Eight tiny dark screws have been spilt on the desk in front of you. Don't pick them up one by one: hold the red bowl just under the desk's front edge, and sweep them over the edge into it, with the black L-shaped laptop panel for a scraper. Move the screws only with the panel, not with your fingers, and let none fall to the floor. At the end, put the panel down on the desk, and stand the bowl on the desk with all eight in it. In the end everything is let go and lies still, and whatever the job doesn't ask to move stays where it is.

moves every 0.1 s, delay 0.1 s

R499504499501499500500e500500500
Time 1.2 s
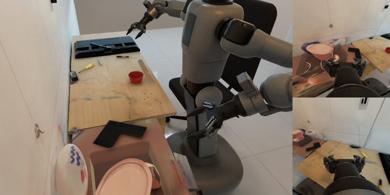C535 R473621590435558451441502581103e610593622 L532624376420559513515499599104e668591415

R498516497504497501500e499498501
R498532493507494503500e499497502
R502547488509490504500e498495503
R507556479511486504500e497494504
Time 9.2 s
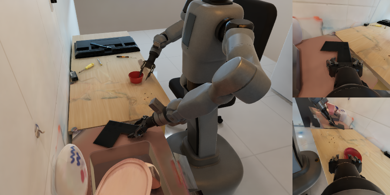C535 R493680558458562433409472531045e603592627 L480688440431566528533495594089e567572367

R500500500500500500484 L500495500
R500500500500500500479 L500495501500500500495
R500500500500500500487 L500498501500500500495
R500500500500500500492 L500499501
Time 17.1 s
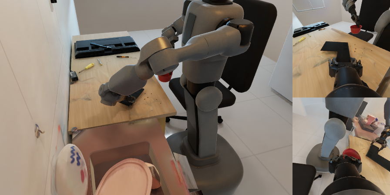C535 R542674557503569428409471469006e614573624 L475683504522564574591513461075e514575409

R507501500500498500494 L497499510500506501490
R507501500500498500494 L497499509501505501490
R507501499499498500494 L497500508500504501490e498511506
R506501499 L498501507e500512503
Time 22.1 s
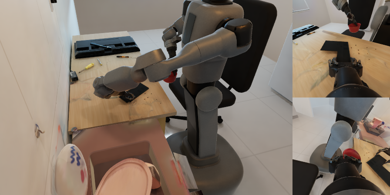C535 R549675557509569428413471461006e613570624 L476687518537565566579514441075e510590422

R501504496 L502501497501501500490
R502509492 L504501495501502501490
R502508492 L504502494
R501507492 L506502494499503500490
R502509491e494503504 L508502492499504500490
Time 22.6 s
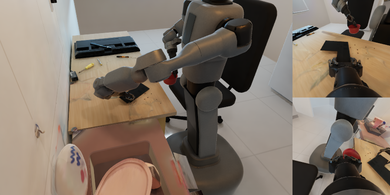C535 R550678554510569428413471461006e613572624 L477687517538565566578516440075e511590421

R502508492e493500505 L507502493499503500490
R504508493 L507502491499503500490
R503510492 L508502490499504500490
R501508492 L507502491499503500490
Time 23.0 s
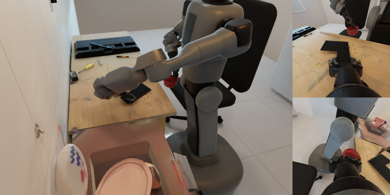C535 R551681551510569428413471461006e611574626 L479687514540565564576516436075e511589421

R501508492e492502505 L507502492498503500490
R502510492e489501507 L508502490498504501490
R504508494 L507502491499503501490e503503494
R503508493 L507502491499503500490e504504494
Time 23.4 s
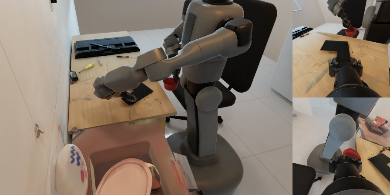C535 R552685548509569428413471461006e608576627 L482687511542566562573516433075e511588420

R501510492 L508502492499503500490
R501508493e489502506 L507502493499503500490
R501509494e486500508 L507502492499503500490
R504511493 L508502490499504500490
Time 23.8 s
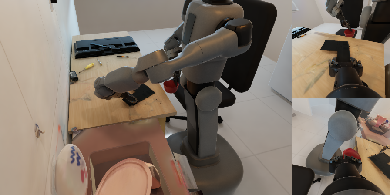C535 R552688545509569428413471461006e606578628 L484687509544567560570516431075e512588418

R503509494 L507502490499504500490
R502509494 L506502491499503500490
R502511493e488505505 L506502490499503500490
R501509493e486502507 L506502490499503500490
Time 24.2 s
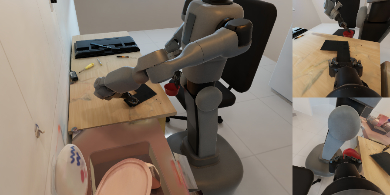C535 R553692542509569428413471461006e604580629 L486687506546567558567516428075e512588417

R502509494 L506502490499503501490
R503511493 L507502489499504501490
R502509494 L506502491499503500490
R501508494e490505504 L506502491499503500490
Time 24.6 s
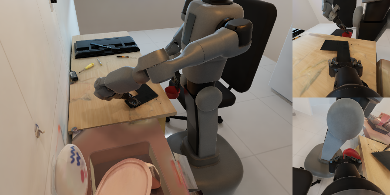C535 R554696539510569428413471460006e600583631 L487687503548568555564516425075e512587415

R501509494e488505504 L506502491499503500490
R503509495 L506502491499503500490
R501506497 L504502493
R500506497 L503502494
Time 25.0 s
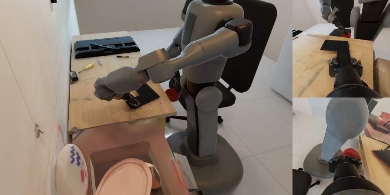C535 R555699537510569428413471461006e597585631 L489687501549568554562516423075e513586415

R500507496 L503502495499502500490
R501506495e492504502 L503502495
R500506496e491503503 L502502496
R502506497 L502502496
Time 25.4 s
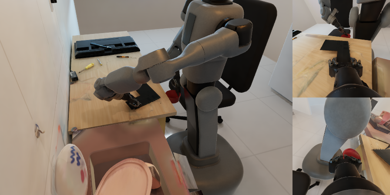C535 R555701535509569428413471461006e596587631 L489687500550569553561516422075e513586414

R500503499 L501501498
R500501499 L500500500
L499499501
Re494498503 L498499502
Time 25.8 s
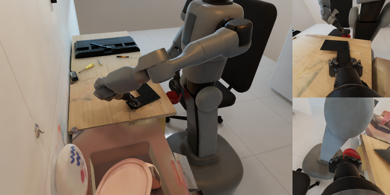C535 R555703534510569428413471461006e595588632 L489687500550569552560515422075e513586415

Re492497504 L497498503
L498497503
L498496502
L498495502
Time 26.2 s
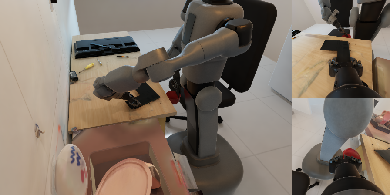C535 R555703534509569428413471461006e593587632 L489686500550569552560515422075e512586415

L499494503
L499494503
L499494503
Re492497503 L499495503
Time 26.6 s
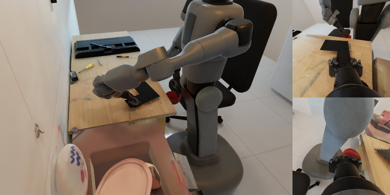C535 R555703534509569428413471461006e593587633 L488685501550569552560515422075e512585415

Re492497503 L500497503
L500498502
hold
hold
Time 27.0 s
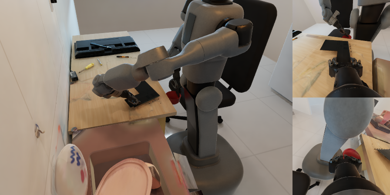C535 R555703534509569428413471461006e592587633 L488684501550569552560515422075e512584414

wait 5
R499500496 L501501495498493502490
R498500492 L501501489496486503490
R496499488 L506501485498484501490
R496499488 L508500488500484500490
R497499488499499500494 L508501487500484499490
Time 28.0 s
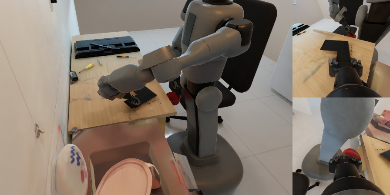C535 R555703531510569428412472461006e591588633 L487684497537572559575515435075e518580404

R497499488 L507500488500484499490
R496499488 L507501488500484500490
R496499488 L507500488500484500490e520486476
R496499488500499501494 L507500488500484499490e520486479
